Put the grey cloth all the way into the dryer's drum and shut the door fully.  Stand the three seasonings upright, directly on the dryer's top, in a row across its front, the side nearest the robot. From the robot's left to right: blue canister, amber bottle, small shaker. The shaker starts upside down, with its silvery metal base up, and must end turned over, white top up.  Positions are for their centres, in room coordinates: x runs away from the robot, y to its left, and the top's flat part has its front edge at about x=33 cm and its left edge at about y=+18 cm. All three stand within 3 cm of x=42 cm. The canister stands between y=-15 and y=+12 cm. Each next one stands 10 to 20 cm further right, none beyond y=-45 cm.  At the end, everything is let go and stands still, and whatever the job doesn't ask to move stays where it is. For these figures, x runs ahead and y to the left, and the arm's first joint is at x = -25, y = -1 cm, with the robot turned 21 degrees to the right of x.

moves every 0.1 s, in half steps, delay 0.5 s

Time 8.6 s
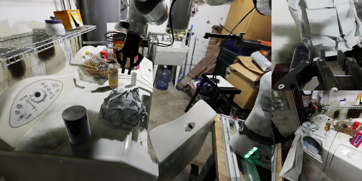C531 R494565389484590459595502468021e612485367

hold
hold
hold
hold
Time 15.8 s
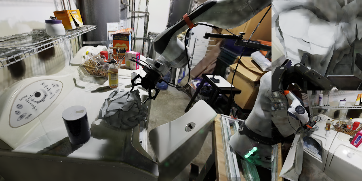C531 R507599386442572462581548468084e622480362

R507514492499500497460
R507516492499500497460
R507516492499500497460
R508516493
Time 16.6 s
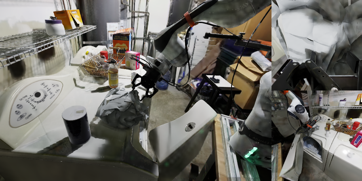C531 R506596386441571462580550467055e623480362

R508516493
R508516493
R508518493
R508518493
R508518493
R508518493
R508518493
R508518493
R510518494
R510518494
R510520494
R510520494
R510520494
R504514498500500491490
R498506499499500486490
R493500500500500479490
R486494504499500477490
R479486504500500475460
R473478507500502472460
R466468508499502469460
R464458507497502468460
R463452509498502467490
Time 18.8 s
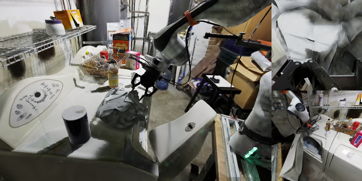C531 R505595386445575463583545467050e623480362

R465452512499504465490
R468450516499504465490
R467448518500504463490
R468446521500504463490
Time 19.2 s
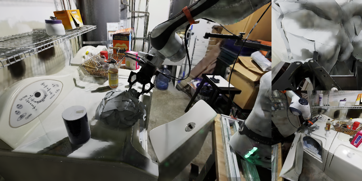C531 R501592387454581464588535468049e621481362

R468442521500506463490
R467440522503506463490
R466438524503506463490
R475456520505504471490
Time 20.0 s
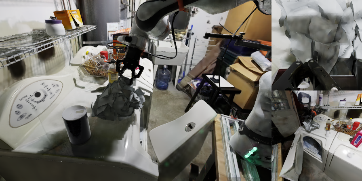C531 R492576389480590462594507466049e611485366

R510492510506504490490
R508490507504502493490
R505494503
R503498502
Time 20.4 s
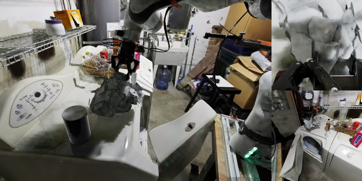C531 R488574390484591462594503466049e607488368

R503502502
hold
hold
hold
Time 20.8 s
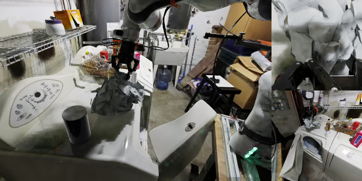C531 R489573391487592464594500465049e606488367

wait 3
R525486496496516495490
R552470493491530488490
R577456491489544482490
R595444487486550480490
R605438482485552482490
R610438477485554482490
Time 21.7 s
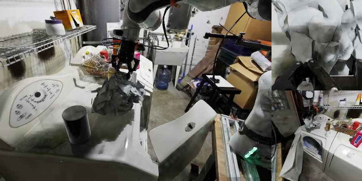C531 R490573392487593465593499463049e607488367

R611442476483554481490
R609444475483554481490
R606452480483552481490
R606456484483552481490
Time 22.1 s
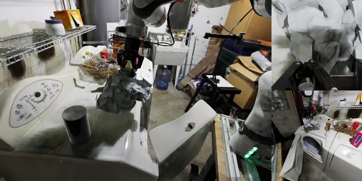C531 R497568392489592463584489447049e611486366

R603468497484548479490
R601478505482544478490
R598494522482536476490
R596506534483532474490
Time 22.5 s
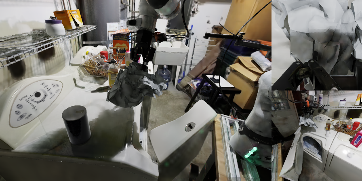C531 R512559391489591460563475426049e624480363

R591522550483526469490
R589534562484520468490
R583548577483514465490
R577558590482508462490
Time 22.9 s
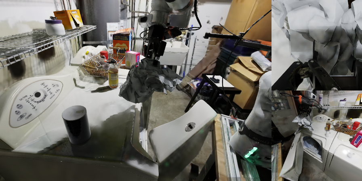C531 R525555393490589456544464417049e632478361

R569564601481506461490
R565568608481502461490
R565568613481500461490
R564568615481498461490
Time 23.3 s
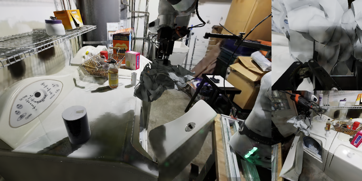C531 R541558402499586449525450417049e632478365

R565566616480498463490
R565566616480498463490
R566566618477498464490
R566566618477496464490
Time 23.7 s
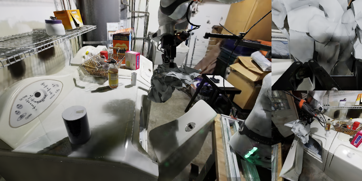C531 R552567414512580442511441420049e624482372

R564568617477498464490
R564570617478498467490
R556574608477500471490
R549578599479502476490
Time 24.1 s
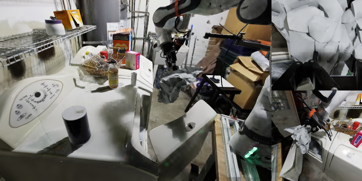C531 R564577430526571434496433426049e611493385

R535586580481506485490
R523590564483510490490
R505598540484516500490
R488602521485522510490
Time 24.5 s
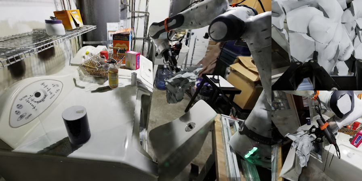C531 R575586445537557427481427434049e603510401

R470608497488530521490
R457610478490536526490
R443614463493544533490
R436616447493548537490
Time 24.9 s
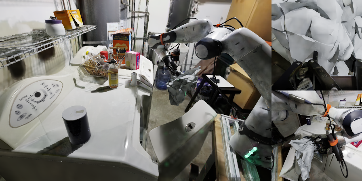C531 R582599456540547421470425441049e602531414

R432616434493550540490
R432612425493552540490
R433604420494552543490
R434598421493552544490
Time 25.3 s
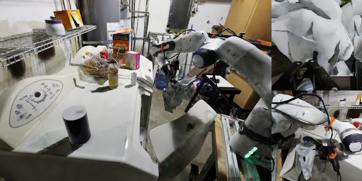C531 R580616456527545415469420448049e604543420

R434596421495552545490
R435596424496554544490
R435596428497554542490
R433596432495554541490
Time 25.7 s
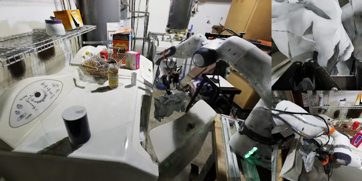C531 R571637450501545411472415456049e605542420

R427590435495554536490
R420586438495554534490
R411572442495554529490
R403560444493554524490
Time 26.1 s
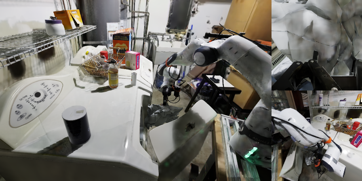C531 R561657438469540413481408465049e606543421

R395542447492556518490
R387528447491556516490
R379510449488556509490
R375498449485558505490
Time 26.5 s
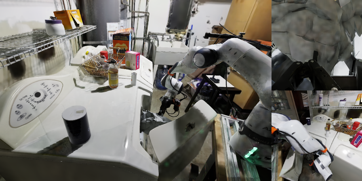C531 R552670429447531421487405471049e607547422

R370490449483558502490
R370484449482556499490
R373484448483556497490
R374486446481554496490
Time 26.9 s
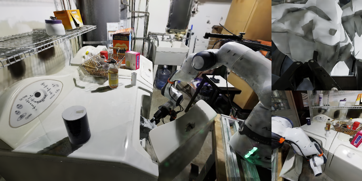C531 R534678419425521438489403481049e606553422

R382498449481552494490
R390510451480550491490
R405530464480548486490
R415548475480544482490
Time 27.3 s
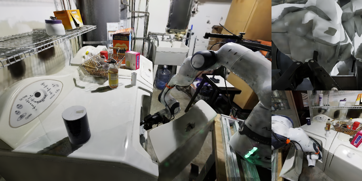C531 R515677412411515456487401492049e603554421

R432572491480540479490
R441592503480536475490
R456616516479532472490
R466632524477530468490
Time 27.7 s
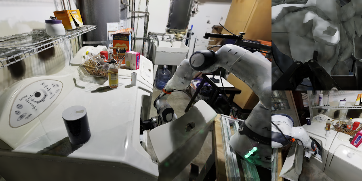C531 R496676404403513478486401506049e599556418

R472644528473528466490
R476652530471526465490e457598430
R481640517473524462490e452582422
R487628502478522458490
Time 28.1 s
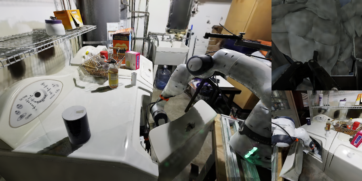C531 R485685402402521494478404518049e594563414

R493602475484520452490
R501580457486518448490
R504550465490512462490
R508532474494506474490
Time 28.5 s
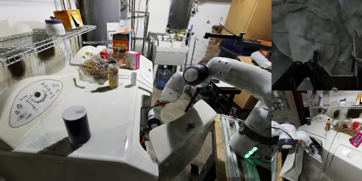C531 R482707406408538503465412533049e589575406

R516528484496504484490
R523528488495504488490
R526528487494504490490
R522524485494504490490
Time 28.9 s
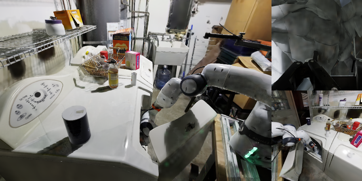C531 R481718403417555507452422541049e583581398

R515516486497502494490e494502490
R505506491
R504504489
R506504490
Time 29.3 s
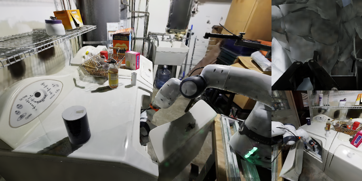C531 R480719402420559508449425542049e581582394

R506504490
R506504490
R506504490
R506504490499498497536
